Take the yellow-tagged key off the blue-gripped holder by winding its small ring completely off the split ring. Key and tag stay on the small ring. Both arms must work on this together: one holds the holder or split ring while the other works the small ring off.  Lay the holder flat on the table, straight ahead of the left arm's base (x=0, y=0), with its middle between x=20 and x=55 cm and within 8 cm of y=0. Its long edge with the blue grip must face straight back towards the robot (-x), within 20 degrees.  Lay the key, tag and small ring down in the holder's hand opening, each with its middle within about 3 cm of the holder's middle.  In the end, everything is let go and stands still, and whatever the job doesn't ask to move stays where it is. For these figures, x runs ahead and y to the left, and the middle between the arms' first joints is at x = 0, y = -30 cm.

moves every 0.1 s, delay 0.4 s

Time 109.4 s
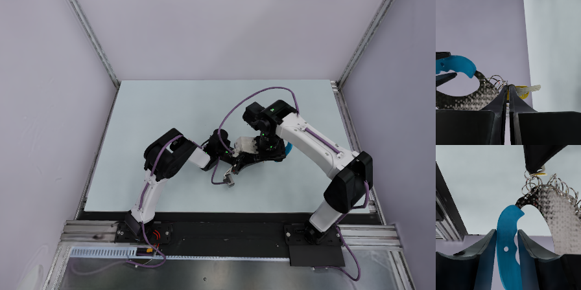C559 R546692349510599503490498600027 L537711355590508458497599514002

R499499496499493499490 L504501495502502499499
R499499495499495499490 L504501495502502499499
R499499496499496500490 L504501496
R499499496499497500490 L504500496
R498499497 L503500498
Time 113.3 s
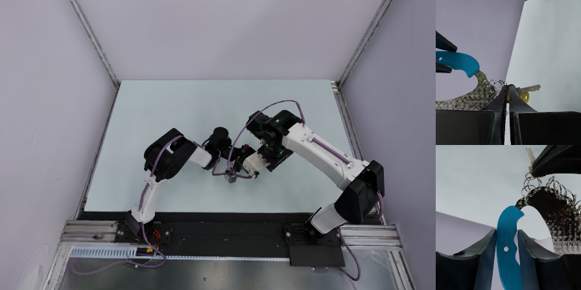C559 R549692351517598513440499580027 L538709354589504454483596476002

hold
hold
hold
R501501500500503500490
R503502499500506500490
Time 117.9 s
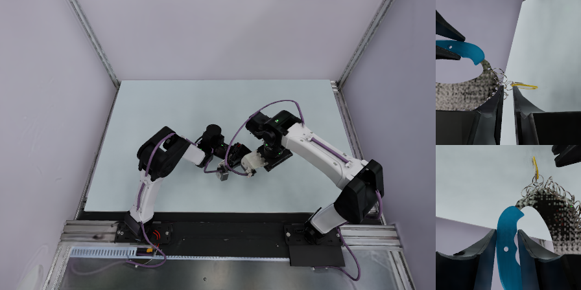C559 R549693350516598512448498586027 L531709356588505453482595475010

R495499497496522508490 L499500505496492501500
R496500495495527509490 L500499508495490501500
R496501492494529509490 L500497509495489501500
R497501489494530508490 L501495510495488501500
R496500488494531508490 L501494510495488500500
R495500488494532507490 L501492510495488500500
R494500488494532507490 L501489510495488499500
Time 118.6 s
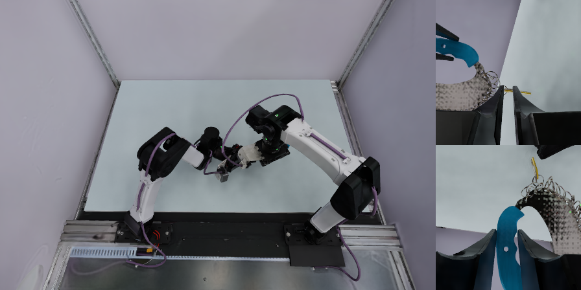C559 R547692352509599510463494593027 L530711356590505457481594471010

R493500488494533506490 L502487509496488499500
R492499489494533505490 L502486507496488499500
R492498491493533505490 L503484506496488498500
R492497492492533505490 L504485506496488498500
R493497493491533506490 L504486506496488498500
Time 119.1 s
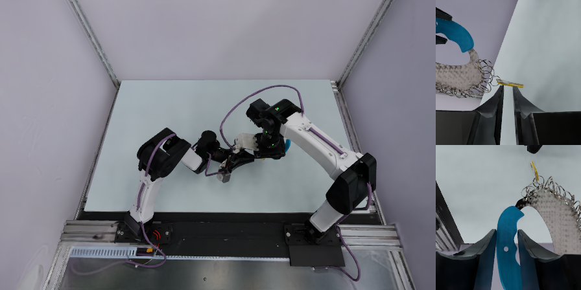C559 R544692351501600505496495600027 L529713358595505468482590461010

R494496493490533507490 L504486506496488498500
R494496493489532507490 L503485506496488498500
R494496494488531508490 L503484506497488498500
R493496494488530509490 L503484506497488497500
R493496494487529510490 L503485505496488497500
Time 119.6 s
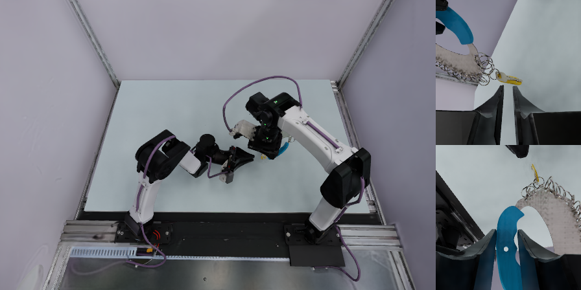C559 R540691352495600502532500595027 L528713359598506479485587453010

R493495494488529510490 L504485505496488497500
R493494495488529511490 L503485505496488497500
R493494496488529512490 L503483505496487496500
R493494498487528512490 L503482504496487495500
R492493500487528513490 L503483504496487495500
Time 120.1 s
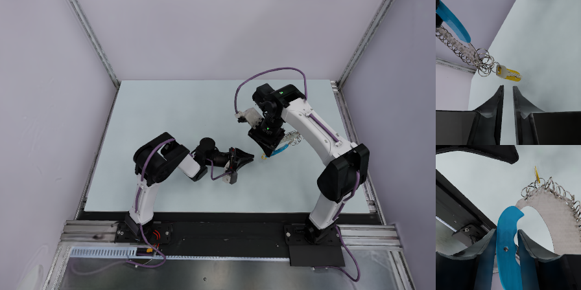C559 R538690354484599497561512578027 L528713359599507490489583446010

R492493501487526513490 L503482503496488495500
R492493502486526514490 L503481504497488494500
R493493502486525515490 L502480504497487494500
R493493504486525517490 L503480503497487493500
R494493503486524518490 L503480502496487493500
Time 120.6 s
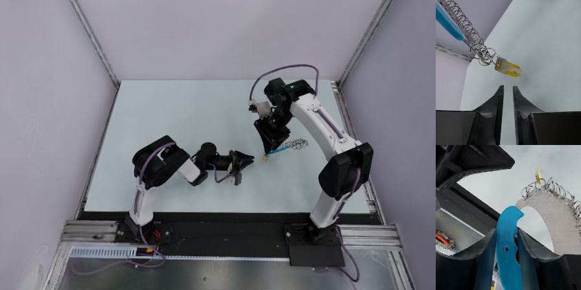C559 R538688355471596494581528552027 L529714358600508500494579439010

R494495502486523519490 L503479502497487492500
R496497499485523520490 L502478502497487492500
R496496498486522522490 L502478502497487492500
R495493497490516518490 L502478504498490492500
R492489496494510514490 L502477504498490492500
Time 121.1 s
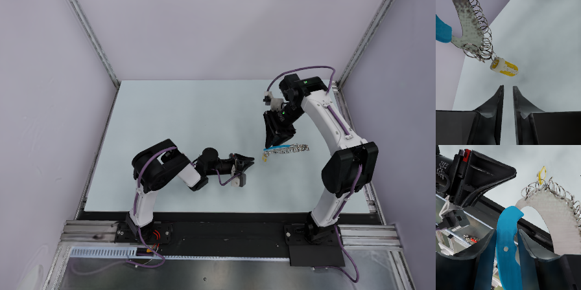C559 R539686358456589494587544523027 L529714357599509511501575434010

R490486494498505510490 L502477503498489491500
R490487492499502508490 L502478502499491492500
R491488491499502507490 L502478501500493492500
R492489490499501506490 L501478504501495492500
R494490491499501505490 L501479505502496493500
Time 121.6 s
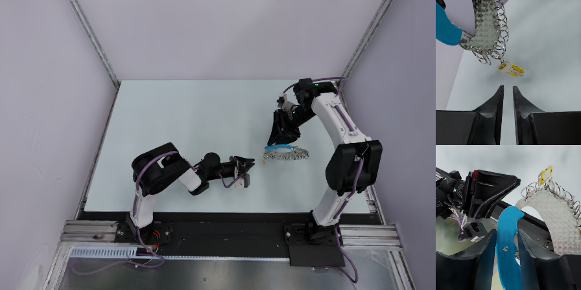C559 R541688361442582495582558498027 L529713356597509521508571430010

R495493494499500504490 L502479504502497493500
R497497496 L502479504502497493500
R499501498 L502480503502498493500
R500503499 L502484501502499494500
R500503500 L502491500502500497500
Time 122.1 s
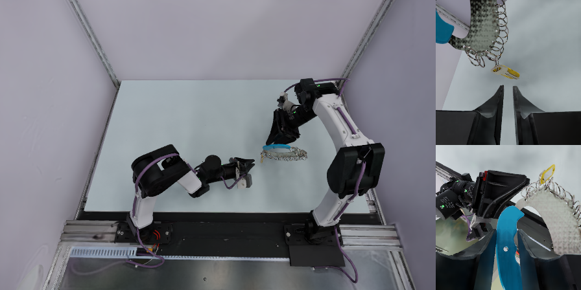C559 R539685359438578497579562497027 L529713355596509525512569429010

R501503500 L502497500
R501503500
R501503500
R501503500
R501503500
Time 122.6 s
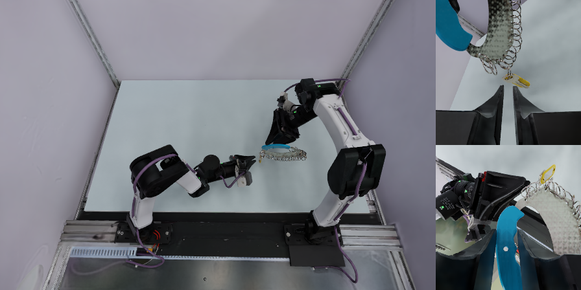C559 R539685359436577496577564497027 L530708356596502528518570431010

R501503500
R500502500
R500502500
R500502500 L503500499
R500502500 L506499498
R500502500 L509497497
L510497497
L507498499
L504500502
L504501503
L505501504
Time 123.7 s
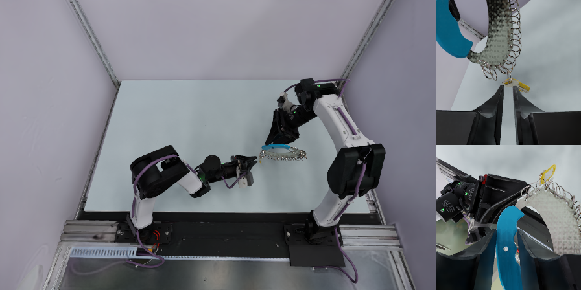C559 R539685359436577496577563497027 L531707355596502527518570431010

L506501504
L506503503
L506505502
L504508502
L503509501498499502500
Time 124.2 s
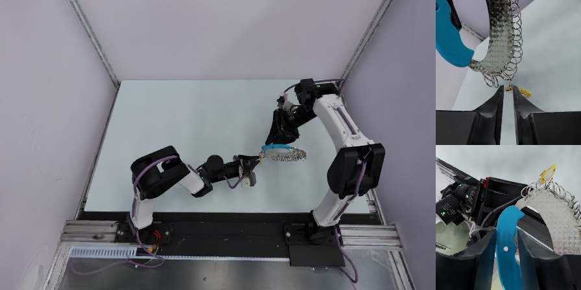C559 R539685359436577496577563497027 L533706355596501527518570431010

L501510501498499503500
L501510501498499503500
L501510501498499503500
L501510501499499503500
L501509501
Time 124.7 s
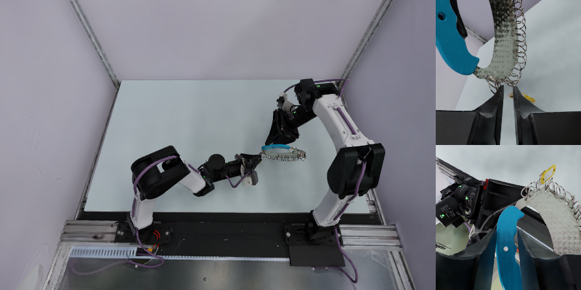C559 R538685359437577496577563497027 L535704356596500527519570432010

L500507501
L500507501
L500506501
L500503501
hold
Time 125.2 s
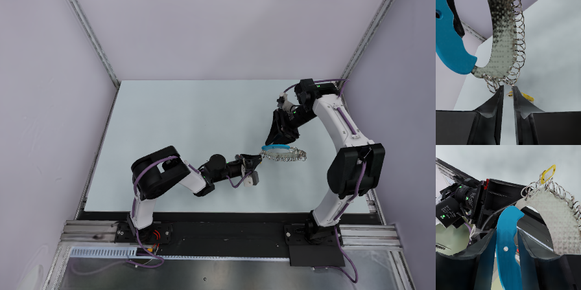C559 R539685359437577496577563497027 L535705356596501528519570431010

hold
L500498500
L500498500
L500498500
L500498500
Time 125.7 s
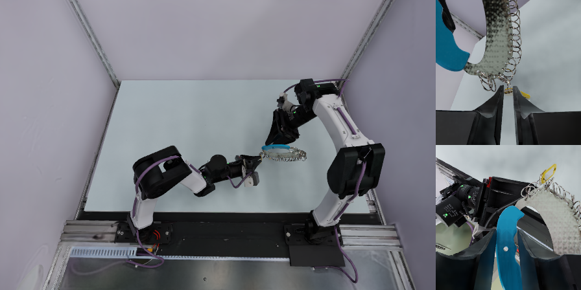C559 R539685359437577496578563497027 L535707356596503528517570431010

L500498500
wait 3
L501499501
L503500503
L502500503
L502501502
L500504501
L499504501
L499504501
L499504501
L500504500
L500502500
hold
hold
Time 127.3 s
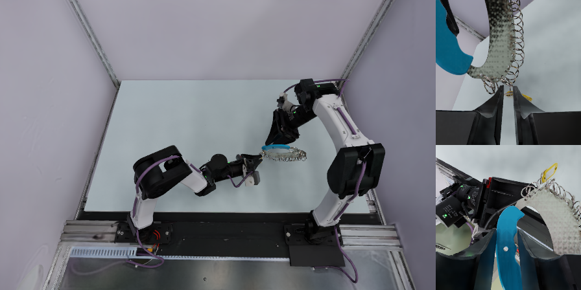C559 R539685359437577496578563497027 L536706356596503528518570431010

hold
hold
hold
L500500501
L500501502
L501501502
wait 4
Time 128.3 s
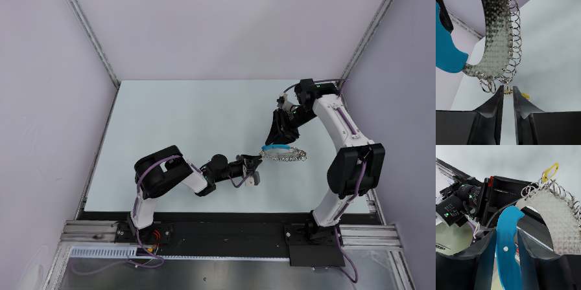C559 R539685359437577496578563497027 L536708356596504528517570431010

hold
L501499501
hold
hold
hold
hold
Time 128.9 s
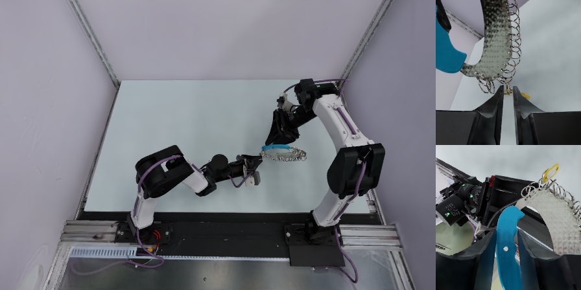C559 R539685359437577496578563497027 L536708357596503528517570431010

hold
L500499500500500499490
L500499500500500499490
L500499500500500499495
hold
hold
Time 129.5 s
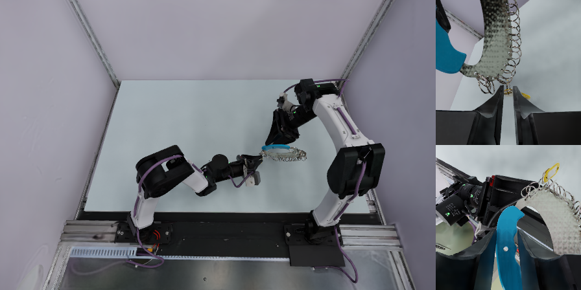C559 R539685359437577496578563497027 L536708357596503528517570431008

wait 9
R501501499501498498490 L499499500505503502499
R501501497501495497490 L499500499511507504499
R500502496502492495490 L499501499516511505499
R500503495503490494490 L498502498519513506499
R501505495502489493490 L499504497520516506499
R503507495502488492490 L499504495520517507499
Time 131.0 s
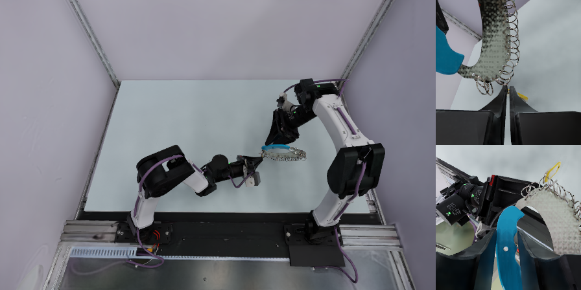C559 R538685359437577495577563497027 L536708356596503526517571431002

R504507495502487491490 L500504494519519506499
R505508495503486491490 L500503494518521506499
R506509496504486490490 L501504493516523505499
R507510497505485489490 L500504492515525505499
R508511497506484489490 L500505491514526504499
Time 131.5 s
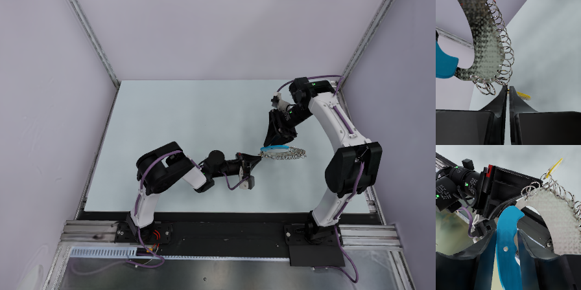C559 R537685357440580491579560508027 L535709357599504514504583444002

R509512498506484488490 L499505490513527504499
R511512498507484488490 L499505488511528503499
R513513499507484488490 L498505487509528503499
R513512500506486489490 L498505486506525503499
R514511502506488490490 L497505485504521503499
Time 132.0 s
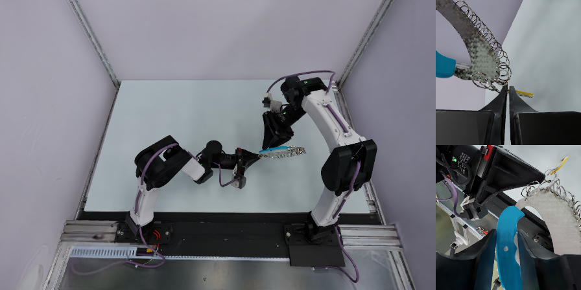C559 R535685355447583486580555524027 L534709358599507492490591460002

R513510504504492492490 L497505484502516502499
R513509505504495492490 L497505484500513502499
R512509507503496493490 L497505485498510502499
R512509507503497493490 L497504486497509502499
R512509508504497493490 L497504486497509502499
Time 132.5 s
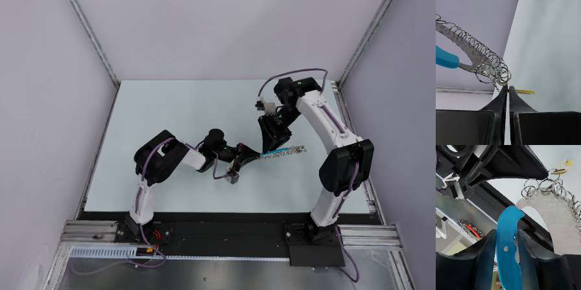C559 R535686353454587483578549539027 L534709359596511473482595473002

R511509508504498493490 L497504486497508502499
R511508508504499493490 L497503487497508501500
R510507508504500493490 L497502487496508501500
R510506507503500494490 L498501488496507501500
R510505507503501494490 L498501490497506500500
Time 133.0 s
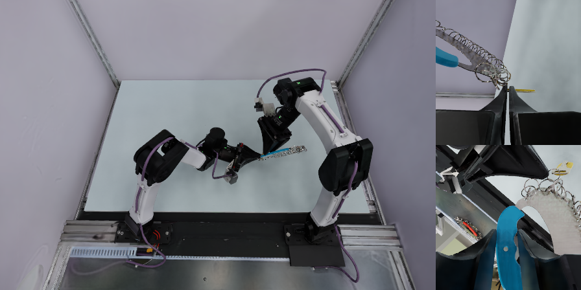C559 R536687352454587481577549541027 L534710358595512470480595476001

R510504507504501494490 L498501490498505500500
R509504508504501495490 L498500492498504500500
R508503508504501496490 L499500493499503500500
R507503508504501496490 L499500493
R507503508504501496490 L499500493
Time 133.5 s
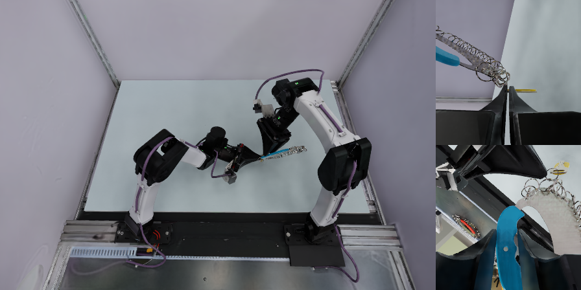C559 R536687351456588480577548542027 L534710357593513466478594475001

R507503508504501496490 L499500493
R507503508504501496490 L499500493
R506503508504501497490 L499500494
R506503507504501497490 L499500494
R505502507503501497490 L499500495
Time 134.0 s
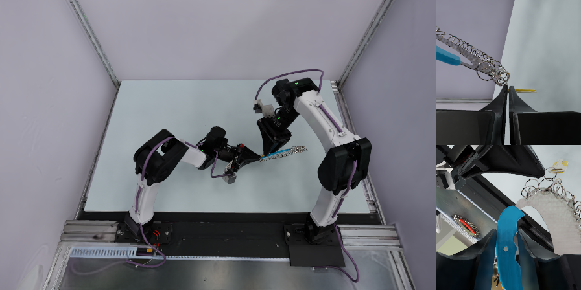C559 R536688351457588480577547542027 L534710357593512466478594475001

R504502507503501498490 L499500496
R503501507503501499490 L498500497
R498499504
R493494495498501505490 L500506507498494503500
R494494494497501505490 L500507507498494503500
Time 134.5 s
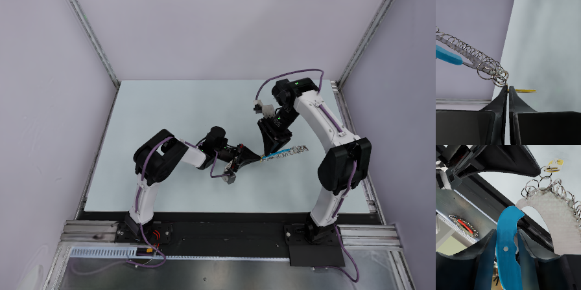C559 R538688352460590481579544543027 L534710356592512464478594475001

R494494494497501505490 L500507507498495503500
R494494494497501504490 L500506507498495503500
R495494494498501504490 L500505507498495503500
R495495494498500504490 L500505506498496503500
R495495495498500504490 L500504505498496502500
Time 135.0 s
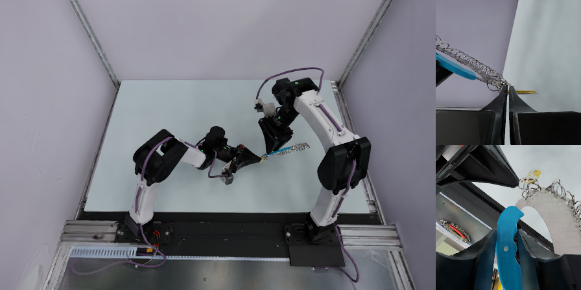C559 R539690355464592485580539545027 L533709354591510460479595477001

R495495496499500503490 L501503504499497502500
R495496495 L501502503
R496496496 L501501503
R496496496 L501500502
R497497496
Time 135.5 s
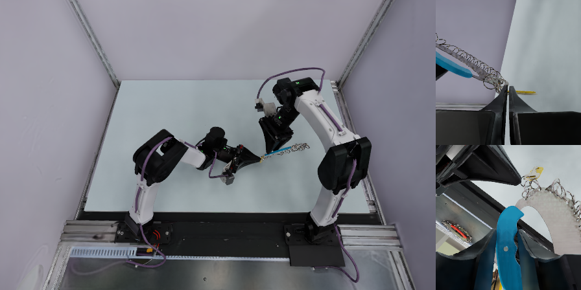C559 R539690355462591485580541544027 L533710355592511462478594475001

R497497496
R497497496
R498497496 L501498501
R498497497 L501498501
R499498497 L501498501
